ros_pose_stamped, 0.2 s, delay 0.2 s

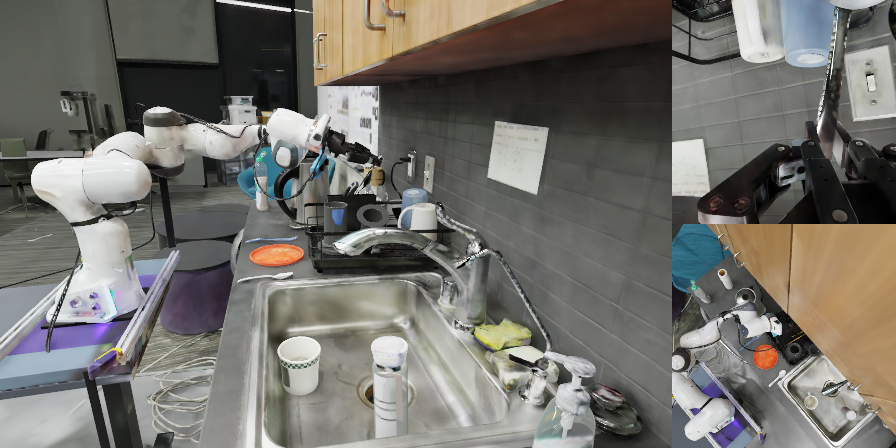R 740 74 391, 88 -32 -36, 39 91 14, 17. Camera 374 -1026 556, 20 93 -30, 98 -21 -1
pose: {position: {x: 0.7396, y: 0.0743, z: 0.3909}, orientation: {x: 0.205, y: 0.800, z: -0.054, w: 0.562}}
gripper: {position: 0.0171}

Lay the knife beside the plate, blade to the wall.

pose: {position: {x: 0.7729, y: 0.0485, z: 0.4536}, orientation: {x: 0.213, y: 0.806, z: -0.045, w: 0.550}}
gripper: {position: 0.0000}
